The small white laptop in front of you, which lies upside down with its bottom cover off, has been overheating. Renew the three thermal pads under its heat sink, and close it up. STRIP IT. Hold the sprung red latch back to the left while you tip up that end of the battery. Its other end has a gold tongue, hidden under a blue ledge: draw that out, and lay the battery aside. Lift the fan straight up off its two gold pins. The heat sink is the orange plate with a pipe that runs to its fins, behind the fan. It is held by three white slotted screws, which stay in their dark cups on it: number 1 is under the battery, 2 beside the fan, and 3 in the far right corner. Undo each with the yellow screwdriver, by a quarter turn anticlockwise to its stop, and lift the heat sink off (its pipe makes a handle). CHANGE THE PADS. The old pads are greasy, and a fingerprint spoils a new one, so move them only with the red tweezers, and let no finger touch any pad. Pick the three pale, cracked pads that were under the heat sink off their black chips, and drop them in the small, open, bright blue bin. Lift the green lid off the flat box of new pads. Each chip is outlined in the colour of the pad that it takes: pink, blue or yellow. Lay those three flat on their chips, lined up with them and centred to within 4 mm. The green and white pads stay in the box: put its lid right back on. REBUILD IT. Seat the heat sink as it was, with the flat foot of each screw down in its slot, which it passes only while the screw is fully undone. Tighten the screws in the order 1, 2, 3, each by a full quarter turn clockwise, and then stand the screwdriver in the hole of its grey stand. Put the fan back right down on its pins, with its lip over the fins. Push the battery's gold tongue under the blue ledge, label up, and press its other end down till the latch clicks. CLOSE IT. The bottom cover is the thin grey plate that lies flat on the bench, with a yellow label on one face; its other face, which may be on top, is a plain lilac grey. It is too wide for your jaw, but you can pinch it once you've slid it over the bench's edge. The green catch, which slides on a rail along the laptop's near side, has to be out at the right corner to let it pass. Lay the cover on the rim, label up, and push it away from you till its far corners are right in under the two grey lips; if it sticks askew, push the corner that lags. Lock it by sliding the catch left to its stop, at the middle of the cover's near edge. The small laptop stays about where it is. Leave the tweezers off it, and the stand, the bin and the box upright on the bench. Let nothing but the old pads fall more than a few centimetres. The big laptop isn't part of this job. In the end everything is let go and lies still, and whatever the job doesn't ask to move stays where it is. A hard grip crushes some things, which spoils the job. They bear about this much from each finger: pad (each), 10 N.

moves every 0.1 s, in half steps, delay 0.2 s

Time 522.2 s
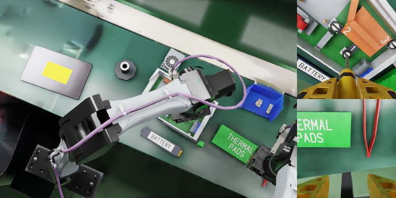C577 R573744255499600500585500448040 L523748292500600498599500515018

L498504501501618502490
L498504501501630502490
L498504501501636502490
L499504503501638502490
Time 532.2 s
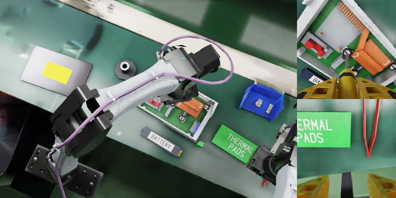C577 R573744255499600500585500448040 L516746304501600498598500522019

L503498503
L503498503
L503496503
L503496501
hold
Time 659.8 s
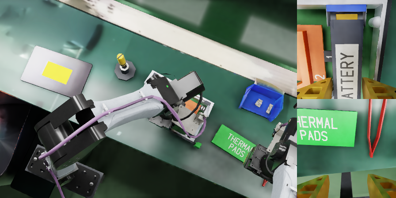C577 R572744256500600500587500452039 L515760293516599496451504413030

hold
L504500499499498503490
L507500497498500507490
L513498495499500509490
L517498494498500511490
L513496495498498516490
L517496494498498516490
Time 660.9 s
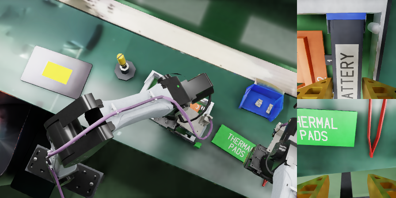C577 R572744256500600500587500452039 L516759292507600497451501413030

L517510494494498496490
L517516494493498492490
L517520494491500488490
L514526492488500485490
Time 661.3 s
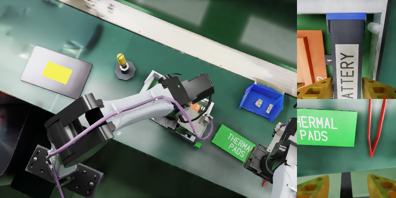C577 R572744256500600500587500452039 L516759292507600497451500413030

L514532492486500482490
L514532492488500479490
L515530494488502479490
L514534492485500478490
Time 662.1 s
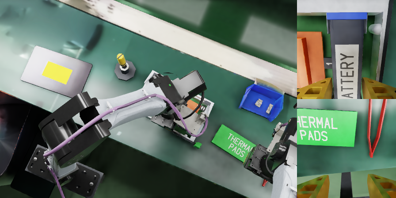C577 R572744256500600500587500452039 L516761292516598492451501413030

L514530492490500491490
L514530492490500491490
L514530492490500491490
L514530492490500491490
L514530492490500491490
L514530492490500491490
L513530491490500491490
L514530492490500491490
L514530492490500491490
L507516497490500491490
L500500500490500491490
L500502500490500491514
L500502500490500491508
L501502502493500494505
L496502501
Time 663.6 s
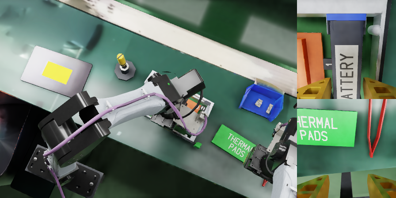C577 R572744256500600500587500452040 L518761292520598490451501413040

L493502505
L493502505
L493502505
L494492502
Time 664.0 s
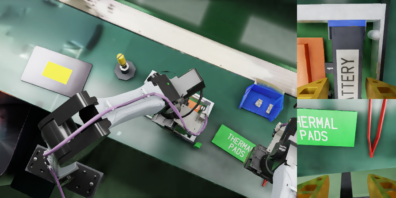C577 R572744256500600500587500452040 L518761291521597488451500413038

L494482502
L494468502
L494456502
L488430507501494502500
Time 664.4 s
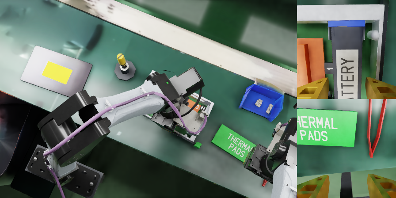C577 R572744256500600500587500452040 L518761291521597487451499413038

L484406513503488501500
L454404531508464503512
L425412544510440509512
L389440556511416517507
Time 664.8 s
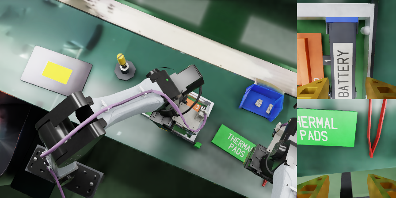C577 R572744256500600500587500452040 L515754292520597486453497412043

L363468561512400525500
L349488565512392532500
L351488568514388531500
L354484571518388530500
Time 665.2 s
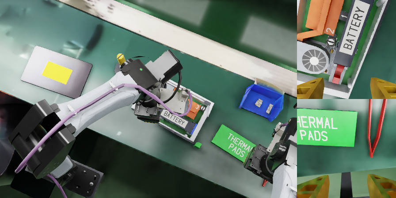C577 R572744256500600500587500452040 L498749299517598494494495400049

L354482571519388531500
L356480566519392531500
L359482563517396532500
L367482556516404530500
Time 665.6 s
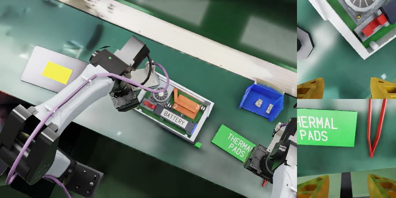C577 R572744256500600500587500452040 L478749309506600502547499412049

L374480551516410530500
L386484544515420528500
L396488542513428529500
L416504539512442525500
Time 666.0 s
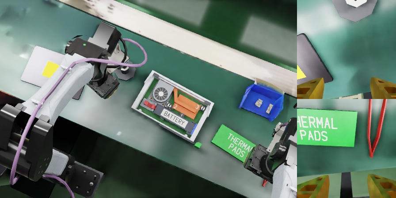C577 R572744256500600500587500452040 L460749316495600504581506441049

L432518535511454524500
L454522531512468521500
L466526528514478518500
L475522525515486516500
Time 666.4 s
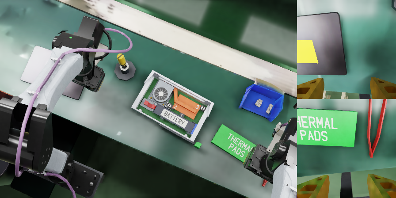C577 R572744256500600500587500452040 L451753318488599501592511461049

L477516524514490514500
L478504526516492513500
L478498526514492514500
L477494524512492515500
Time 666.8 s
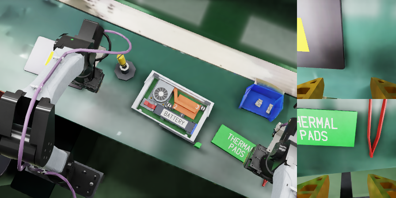C577 R572744256500600500587500452040 L451757318487599501592512464049

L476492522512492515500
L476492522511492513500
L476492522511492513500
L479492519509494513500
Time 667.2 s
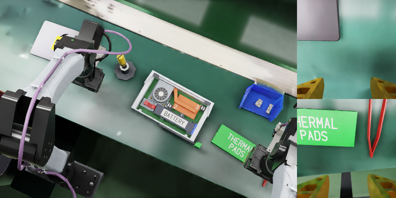C577 R572744256500600500587500452040 L451757319487599502593513464049

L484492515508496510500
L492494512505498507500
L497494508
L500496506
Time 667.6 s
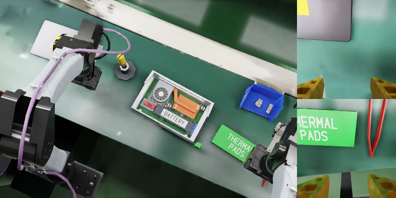C577 R572744256500600500587500452040 L448757320482598505593519468049

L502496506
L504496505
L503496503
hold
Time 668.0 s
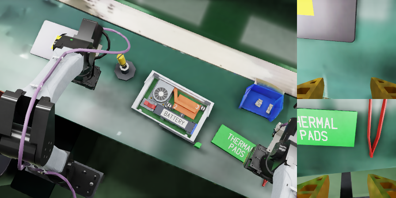C577 R572744256500600500587500452040 L448757321481598505593520468049

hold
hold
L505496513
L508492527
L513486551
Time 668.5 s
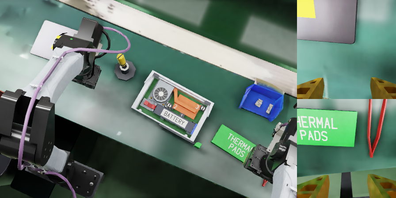C577 R572744256500600500587500452040 L448756322481598506593520468049

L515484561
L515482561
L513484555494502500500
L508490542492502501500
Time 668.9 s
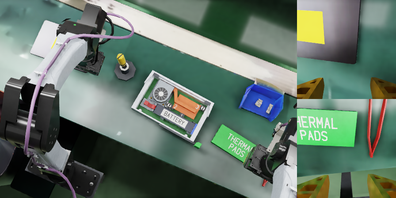C577 R572744256500600500587500452040 L452753335482598510593520469049

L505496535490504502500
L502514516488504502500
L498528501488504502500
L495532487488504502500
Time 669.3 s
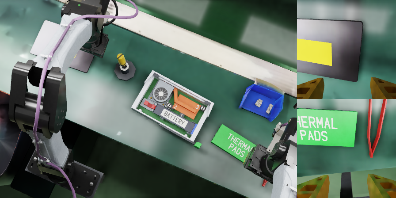C577 R572744256500600500587500452040 L454751345482598511593520470049

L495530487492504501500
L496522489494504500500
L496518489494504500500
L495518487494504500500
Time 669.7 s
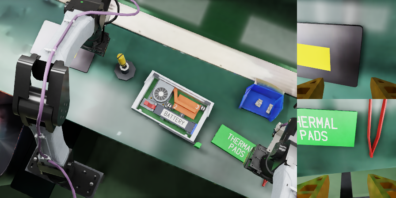C577 R572744256500600500587500452040 L454754345481598508593520469049

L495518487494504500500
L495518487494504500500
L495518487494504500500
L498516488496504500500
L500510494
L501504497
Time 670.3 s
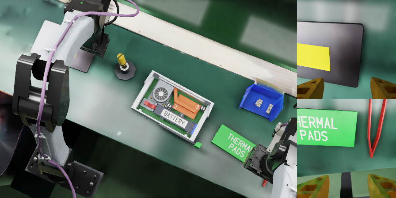C577 R572744256500600500587500452040 L453756344481598507593520468049

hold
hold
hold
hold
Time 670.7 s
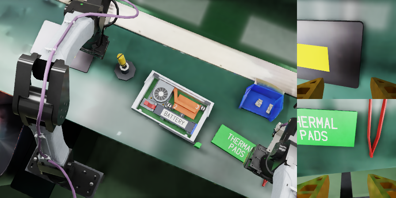C577 R572744256500600500587500452040 L453756343481598507592520467049

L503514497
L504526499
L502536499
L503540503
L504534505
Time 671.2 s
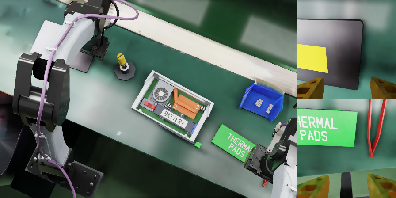C577 R572744256500600500587500452040 L453759343481598506592520467049

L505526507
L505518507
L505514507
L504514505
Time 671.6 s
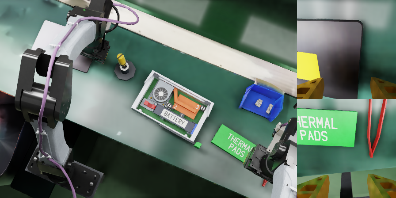C577 R572744256500600500587500452040 L453764343481598506592520467049

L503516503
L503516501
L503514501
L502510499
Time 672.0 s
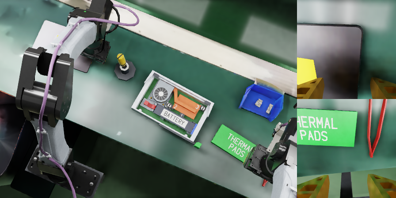C577 R572744256500600500587500452040 L453766343481598506592520467049

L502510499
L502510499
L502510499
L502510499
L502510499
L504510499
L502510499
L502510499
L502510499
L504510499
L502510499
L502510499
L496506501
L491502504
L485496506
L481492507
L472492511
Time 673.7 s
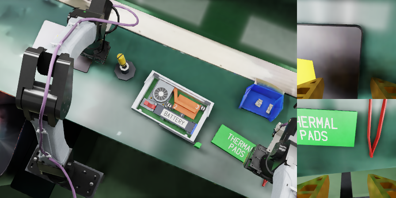C577 R572744256500600500587500452040 L453766343482598506592518467049

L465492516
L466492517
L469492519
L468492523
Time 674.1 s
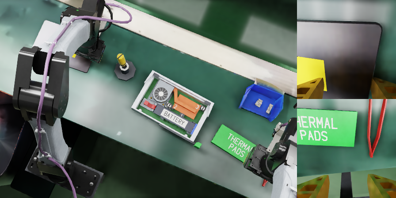C577 R572744256500600500587500452040 L448766344483598505593518468049

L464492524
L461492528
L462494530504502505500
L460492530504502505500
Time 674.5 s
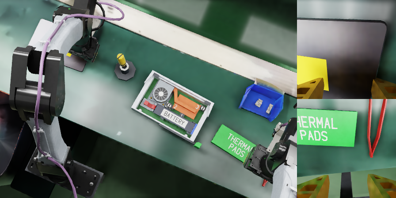C577 R572744256500600500587500452040 L444766345484599504593517467049

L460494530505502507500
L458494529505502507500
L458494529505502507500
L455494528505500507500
